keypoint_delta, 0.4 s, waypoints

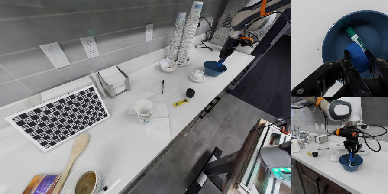R 603 379 741, 0 100 -1, -89 -1 -46, 30. Camera 495, 1 74 68, 100 -1 0

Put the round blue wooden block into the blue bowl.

R504560515474500488527501515
